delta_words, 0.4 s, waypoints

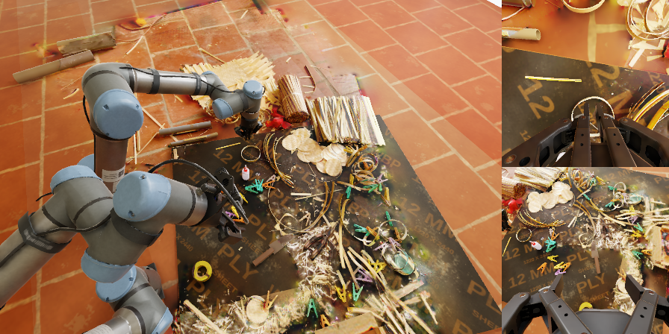R -42 622 236, 42 88 23, 46 1 -89, 88. L -17 969 757, -9 100 5, 93 6 37, 12. Camera 1051, 0 85 52, 100 0 0

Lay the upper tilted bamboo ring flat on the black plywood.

L right 46 up 75 away 104 tipaway 3 ccw 13 tipleft 9 open 5
